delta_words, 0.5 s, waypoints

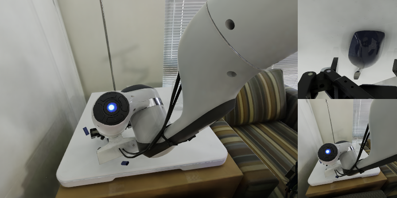R -162 412 446, -25 75 61, -93 0 -38, 88. Camera 436, -1 50 86, 100 2 0

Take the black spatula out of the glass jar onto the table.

R right 14 up 99 near 30 tipnear 1 cw 1 close 1
